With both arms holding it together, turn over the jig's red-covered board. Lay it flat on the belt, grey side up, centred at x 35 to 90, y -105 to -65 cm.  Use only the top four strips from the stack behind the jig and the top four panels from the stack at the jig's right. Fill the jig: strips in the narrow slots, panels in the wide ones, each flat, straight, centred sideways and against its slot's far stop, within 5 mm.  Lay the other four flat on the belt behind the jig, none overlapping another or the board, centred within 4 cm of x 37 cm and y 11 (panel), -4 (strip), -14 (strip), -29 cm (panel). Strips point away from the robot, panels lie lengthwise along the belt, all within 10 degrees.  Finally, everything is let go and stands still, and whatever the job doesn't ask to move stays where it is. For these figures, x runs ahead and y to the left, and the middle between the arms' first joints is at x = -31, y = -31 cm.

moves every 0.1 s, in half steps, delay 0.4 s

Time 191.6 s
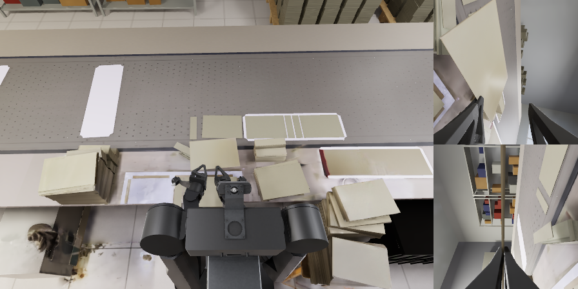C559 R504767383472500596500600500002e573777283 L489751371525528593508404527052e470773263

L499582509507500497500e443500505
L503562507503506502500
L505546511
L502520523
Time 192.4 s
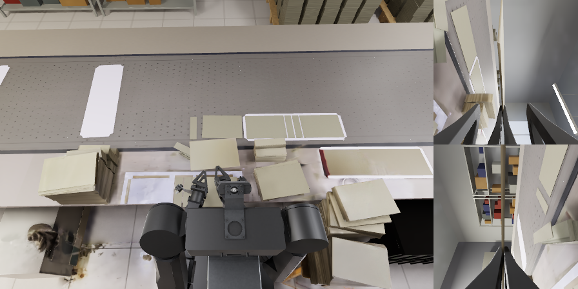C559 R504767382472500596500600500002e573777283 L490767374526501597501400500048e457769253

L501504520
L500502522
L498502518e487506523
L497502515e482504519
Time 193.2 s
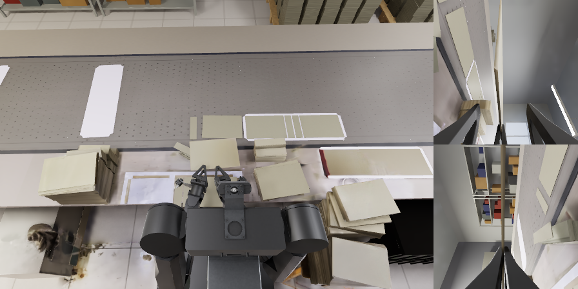C559 R504767382472500596500600500002e573777283 L489766380526500597500400500048e454772260

L501502506500500500487
L501500506
L501500506
L501498506
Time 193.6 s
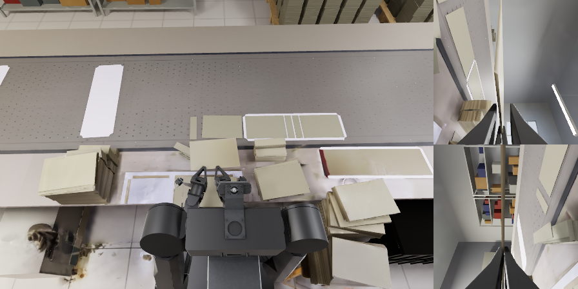C559 R504767382472500596500600500002e573777283 L489767381526500597500400500008e452772261

L499498504
L499498504
hold
hold
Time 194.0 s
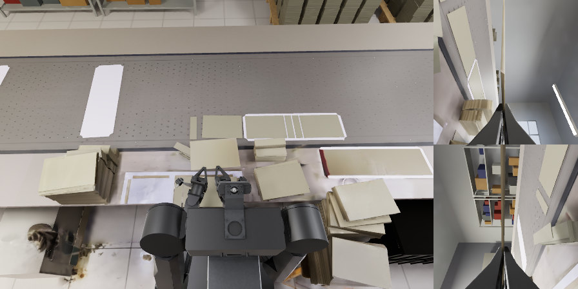C559 R504767383473500596500600500002e573777283 L489767381526501596500400501002e452772261

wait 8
R499500497500500500520
R499500497500500500520
R501502498500500500516
L499500494
L499502494
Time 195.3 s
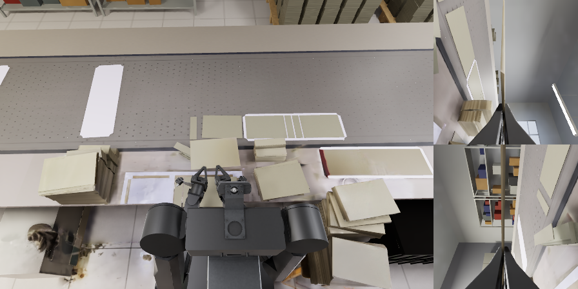C559 R504767383473500596500600500003e573777284 L489767382526500596500400500002e452772262

L501502496
L501502496
R502500501500500500514 L501502496
R502500501500500500514 L499502497
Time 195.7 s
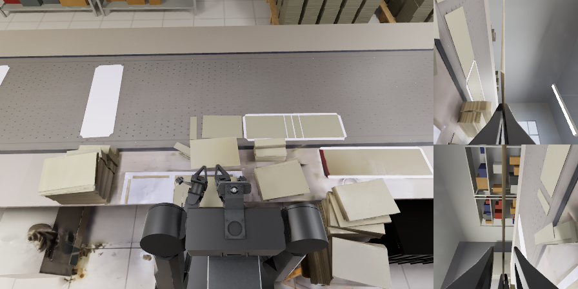C559 R504767383472500596500600500021e573777284 L489767382526500596500400500002e452772263

R502500501500500500508
hold
hold
hold
R499500497
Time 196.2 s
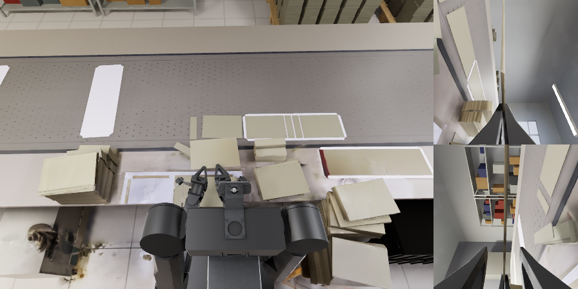C559 R504767383472500596500600500034e573777283 L489767382526500596500400500002e452772262

R501500496
R506500484 L493498503
R508500474 L487498506
R506494473 L466496511
R502488479 L449496514500502500499
R501484491e509500504 L428498507502506504499
R501488496e509500508 L419496499505510503499
R498488499 L425502493502508504499
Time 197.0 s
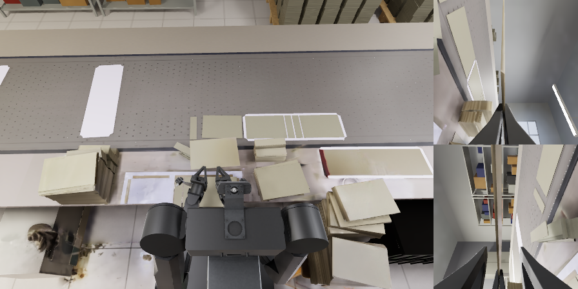C559 R505769380472501596500600499034e575777281 L489767382526501596499400501002e451772262

R496488502 L427514487499506504499
R496488502 L428522478496508502499
R496488502 L418526479497506505499
R494490501503498499500 L417528476
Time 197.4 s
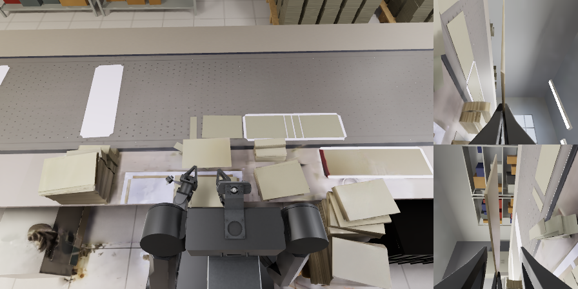C559 R506769377472501596501600499034e577776280 L479766382532499595498400499002e444770262

R493492500502498497500 L420530475
R491494499500496493500 L424536470
R494496498 L445526482
R491494496501494491508 L445526482
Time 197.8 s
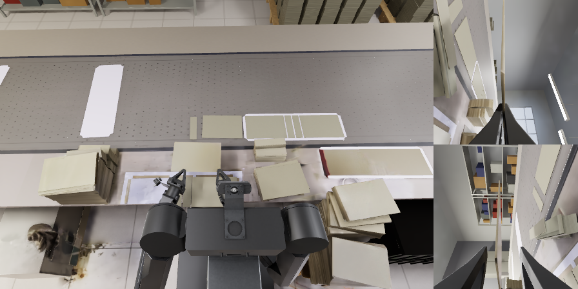C559 R506769377472501596501600499034e577776280 L466768379538498593499400499002e433765258

R483502493500490483508 L440522479
R480502491499486480505 L421532471496496502499
R487498494501490488500 L441532480493494503499e495488482
R490496493502492487506 L444528479496496502499e503492485
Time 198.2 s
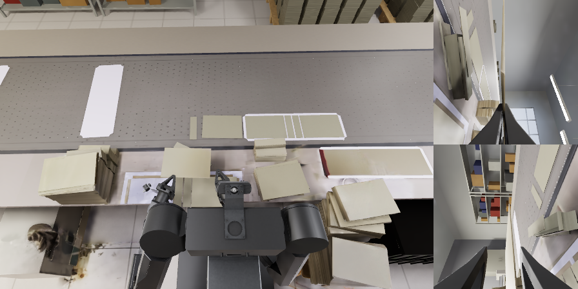C559 R504769377470504595503600497035e577777281 L453773373538499593499400499002e427760253

R482504491499488480506 L439522476
R476502489497486479500 L422532472498492499499
R486496496500492486500 L445534478494494501499
R486494493502490487507 L444528479496494502499
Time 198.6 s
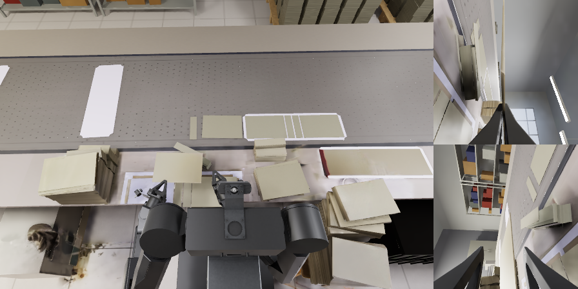C559 R501770375464509593512599496041e578777283 L444776369537500593499400500002e425757250

R482502491498488482507 L436522476e503498492
R478502490497486479500 L420532468496496502499e506498492
R486496496502490487500 L437528479496492499499
R484494494501490488507 L453534476497492501499
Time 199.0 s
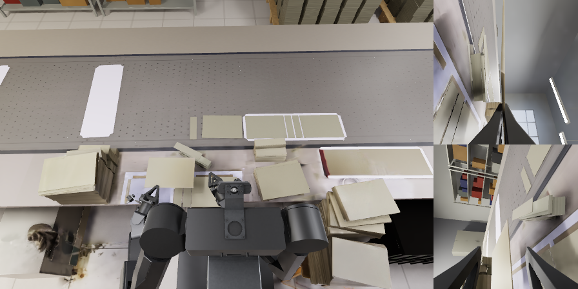C559 R497771373458517589526596494048e578777286 L434781364536499593499400500002e425755247

R482506491498488482507 L456540468
R476502489500486478500 L440554460494494498499
R475500490498486477507 L441564458491494499499e527518503
R473498489497486479506 L449564458493496500499e533524508
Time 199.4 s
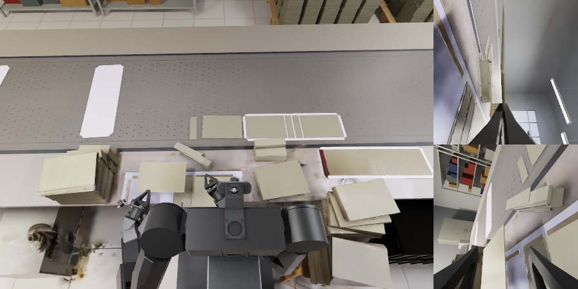C559 R493773371453524585537593494054e578777291 L423784359536500593501400500002e425754246

R472494491498486482500 L449562465497490498499
R465496488497482479507 L464566471495494497499
R457496485496478473507 L465564474497492498499e524528526
R451492484497478472510 L475548488497494498499e532532528
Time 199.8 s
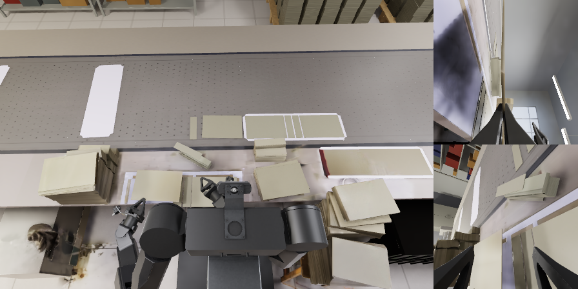C559 R489776368450536579552585495063e577777298 L415793351537502593501400502002e426755246

R450492485499478473507 L484534502499492497499
R449498483496478473510 L499518504
R457502488496480473507 L497514501
R466502494499486480500 L498510499e528516509
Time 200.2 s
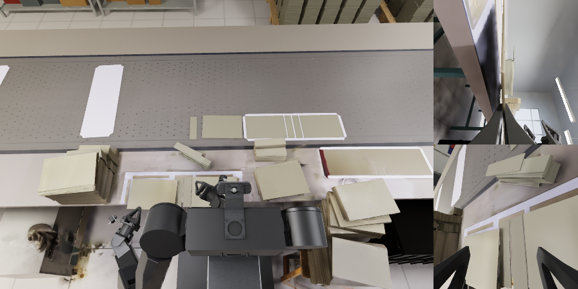C559 R485779364449550570569573498071e574776310 L409804345536504593501400504002e429758249

R473506497500490483507e463486533 L498510499e532518510
R476512493497492483506e466488523 L498508503501494496499
R475512495497492486500 L502510501
R476508496499492487500 L500506500
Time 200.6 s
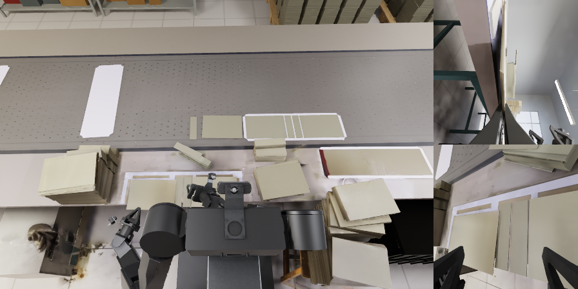C559 R477778360449561560580560506082e566771326 L409806345535504594501400504002e432761251

R484508499498494489500 L500506500
R479508495498492489500 Le522512507
R478506497498492489500 Le523512506
R481504499498496492500
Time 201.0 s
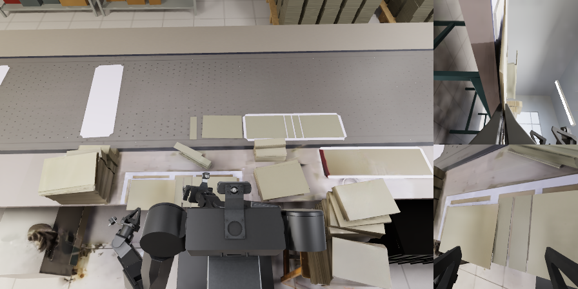C559 R474779359452567557585552511088e561768333 L408806345534504594500400504002e435763252

R487502501
R493504500
R494504501
R493504503
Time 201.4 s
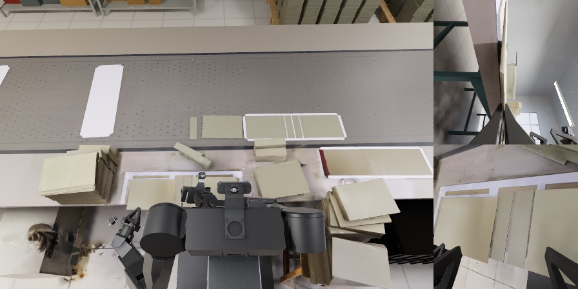C559 R472780358453571553587547514088e558765338 L408807345534503594499400504002e437764253

R493504503
R493502503
R494500501
hold
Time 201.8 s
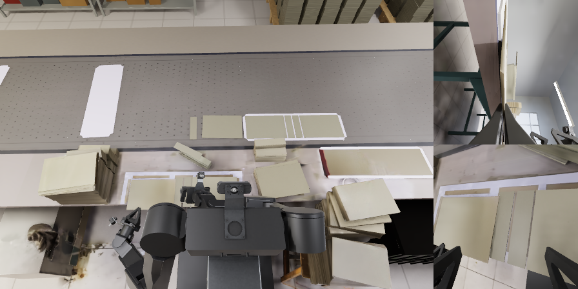C559 R472780358454571553588546514088e557765339 L408807345533503594500400504002e437764253

hold
hold
hold
hold
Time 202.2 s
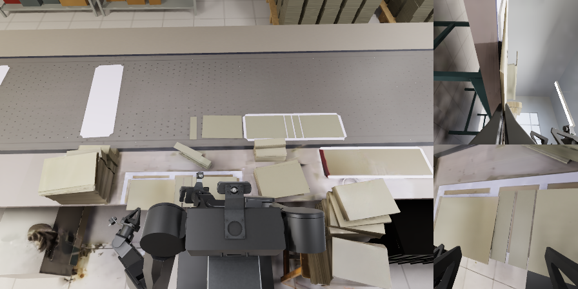C559 R471780358455572553588545514088e556765339 L408807345534504594500400504002e437765253

L500500500498498499499
L498500499498498496499
L498498499499498494499
L491500499
L485500497
L478500497
L472500498e496504509
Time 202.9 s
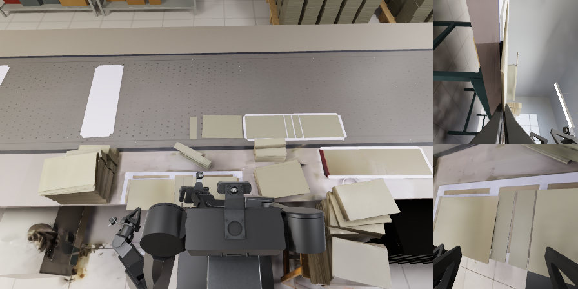C559 R471780358455572553588545514088e556765339 L408807345533504594499400505002e438765253

L474500499e497504508
L477500502
L489500502
L492500504496498502499
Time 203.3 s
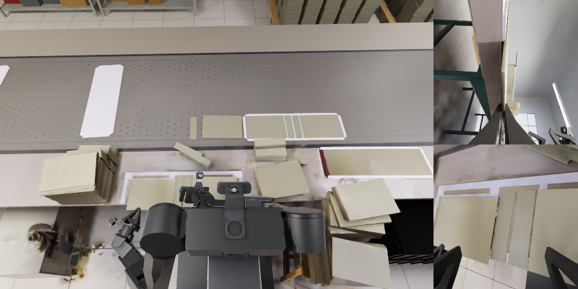C559 R471780358455572553588545514088e556765339 L408807345534503594497400505002e438765254

L493498510
L494494513
L493494517499500502498
L494494520
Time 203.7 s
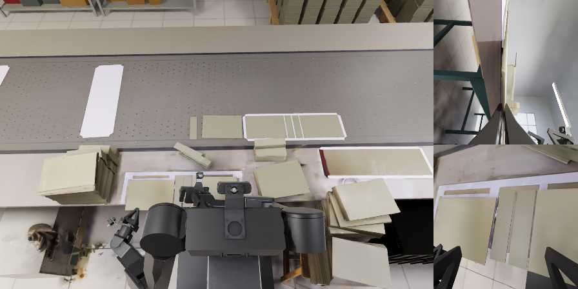C559 R471780358455572553588545514088e556765339 L407807345534504594497400505002e438765254

L494492523
L495492525
L494492520
L494492516
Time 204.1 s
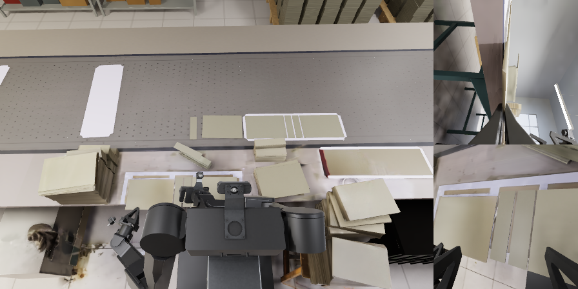C559 R471780358455572553588545514088e556765339 L407807346533506594498400507002e438765254

L493494510
L493494510
L493494510
L493494510
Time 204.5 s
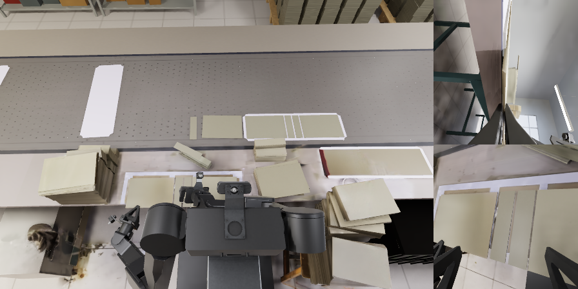C559 R471780358455572553588545514088e556765339 L407807348533505594497400507003e438766255

L493494510
L493494510
L493494510
L493494510
L493494510
L494494508
L496494509
L493494510
L494494508
R514496500499504504500 L496496507
R530494498497508508500 L497496505
R557490495494516516494 L498498503500500500522
R579488493494520520494 L499500502500500500522
R576492491493518517500 L500498500500502500517
R573484496495518518494e559532424
R575478495494522523493e557532408
R577490486489520519500 L498496499
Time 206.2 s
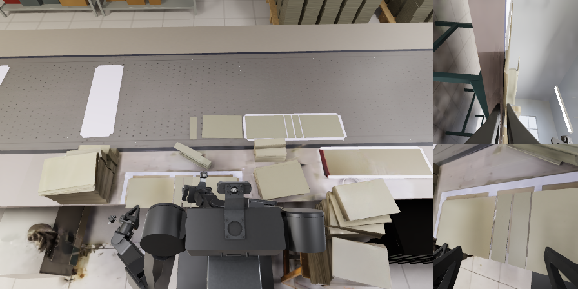C559 R473778358454570554586549510086e558767336 L406807348532506595497400507007e438766255

R578490488491520518494 L497496498
R580478496495522521494 L498496496
R578482492494520520500e544514395 L498498496
R581488487492520519493e540508387 L496498488
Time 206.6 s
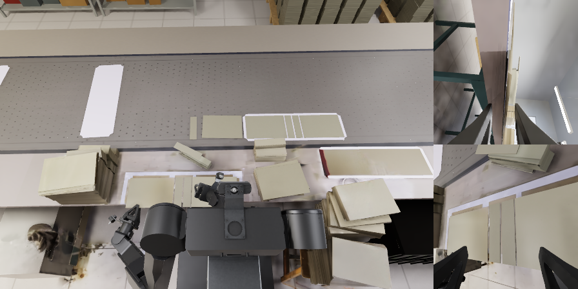C559 R486775359453565559580560497074e569773322 L407808348532506594496400508023e438766256

R585482495494524520493 L493498481
R579484493493520517500 L491498477
R584482496496522517494 L489490473494498501500
R584478496497522519494e517490396 L487480472490496501500
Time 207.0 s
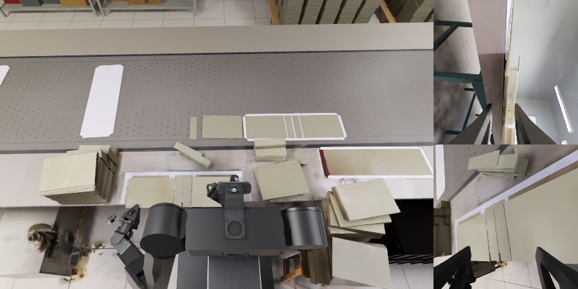C559 R500773358452562562569570483066e578776304 L406807348533506594497400508023e437766255

R585484492494522516500e512488400 L488470475491498503500
R584488501495524511493 L492454490490502508500
R579482512497520512493 L496444502486502510500
R576482515496520509500 L499438504487504513500e496476466
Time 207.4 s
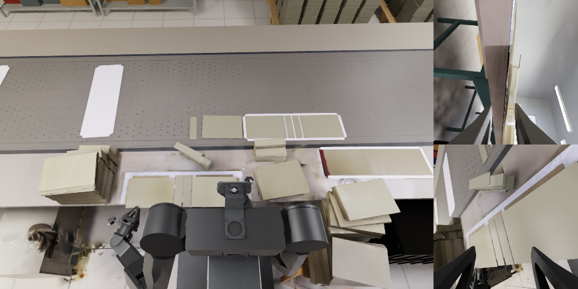C559 R513770358452558565556578472056e582776288 L406808345533509594495401511023e437764253

R577488518494518506492 L507444512493506517500e497486479
R573490525493516503491 L504448522500506522500
R580490535496516499495e507500512 L510456524500508524500
R553484526502510501500e502502508 L506468513500506517500
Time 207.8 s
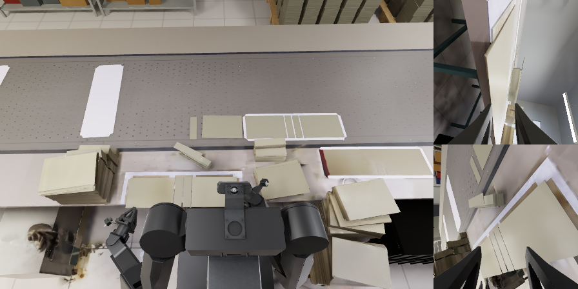C559 R526770359456558569547580462046e584775275 L405803343532518593496402520023e436760246

R560492526499514497492 L512472515502506516500
R558498525494512501492 L514476519498508521500
R579492541497516498495e515502532 L517466526500510524500
R558496525498510496500 L512470518503508517500
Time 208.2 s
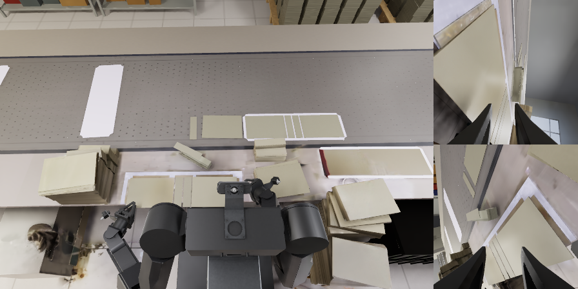C559 R538770362459561567539579452037e585774276 L405795347532526591509403524023e435758244

R561506527496512495492 L512474518502506516500
R566508527491512499492 L514476522500506522500
R585506538491516496495 L519462529502510526500
R560500526496510495500 L513468521503508517500
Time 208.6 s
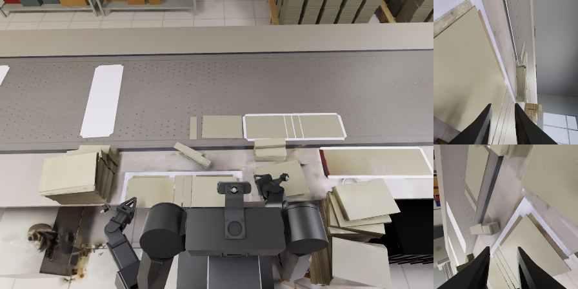C559 R550768368465562570534578447028e586775280 L407789352533531589524406523023e433757244

R556504523496510495492e514498522 L513474521503510514500
R565506525491512499492e515496527 L513480523502512518500
R587506539491518496495 L517474533504516522500
R559502527496510495500 L512476525504510515500
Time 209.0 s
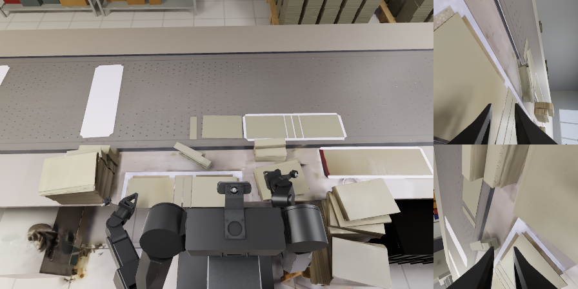C559 R559769373470566569529575441020e589775285 L409786355531535588536410523023e431757245

R565504525494512494500 L513484523504514512500
R567506526489514498500 L516490523503520514500
R582502536492516494500 L512490529502520516500
R569498530496512495490e521490526 L509494533501524520500
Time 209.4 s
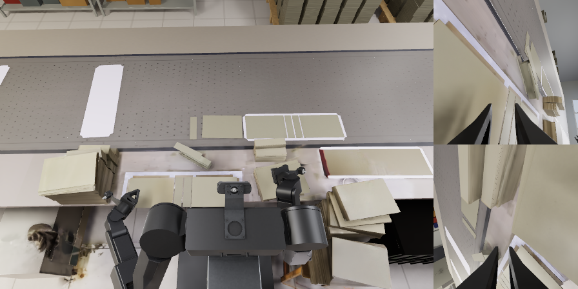C559 R570769379474569568524573436011e592774291 L411783359534539586549415519023e427756247

R550504515494508498490e509496516 L517498533502530523500
R533504508495508497500 L516498537502530523500
R516502506 L515496539502530523500
R509500501 L516498537500530522500
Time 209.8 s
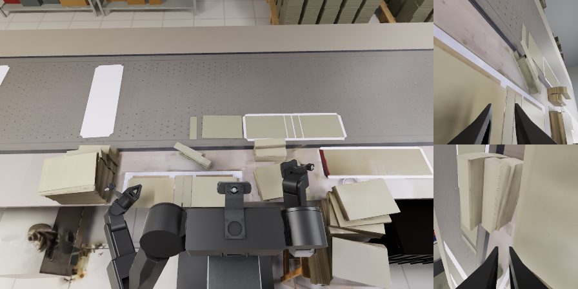C559 R581770384480572566520569431006e598772297 L414780364541541582560420511023e421755252

R510500499 L515498539500530522500
R510500499 L515498539500532524500
R510498499e491504499 L516498537500532524500
R508500498e489504498 L514496536502530523500
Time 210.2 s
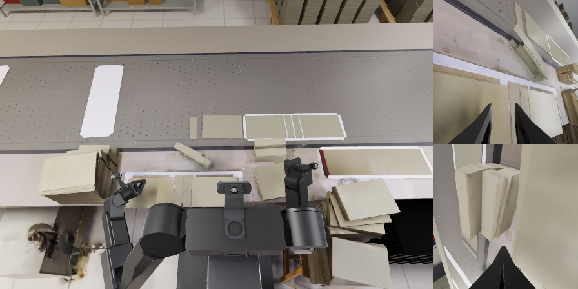C559 R584770386481574565517568428000e598772299 L418780370550548572572431495023e412753260

L514496536502530523500
R496502499 L515498539502530523500
L515496539502530523500
L515498539502530523500
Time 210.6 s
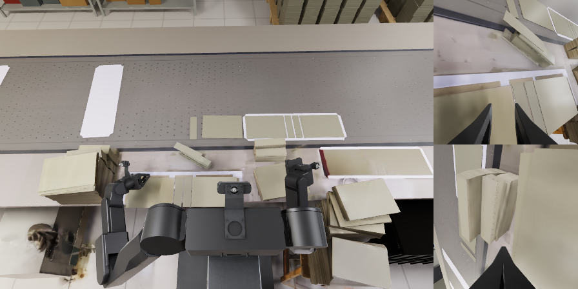C559 R586770386484574565519567428000e598772299 L422779377557557560580444477023e403750272

L515500539503532521500
L517504543503534517500
L516506544506534513500
L516510547507532512508
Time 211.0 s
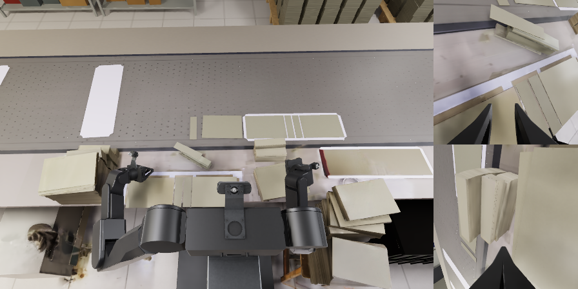C559 R586770386483574565518567428000e598772299 L425778384559566547581458458023e398747284

L518514546506532509508
L521514548504534508508
L523516549504534508500e511482592
Re488504499 L531518550507534504506e519482594
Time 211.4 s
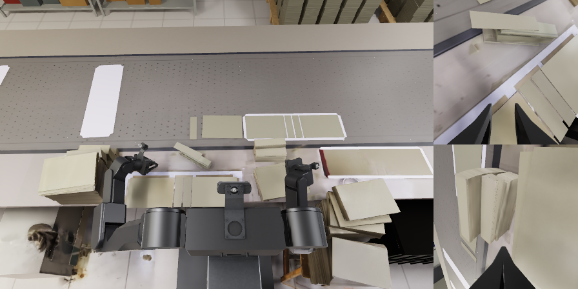C559 R586770386483574565518567428000e597772299 L430778392562571535571470436025e395744299

Re488504499 L534520547506534506500
R497502501 L537520549504534505506
L540516551505534503500
L540514551505534503506
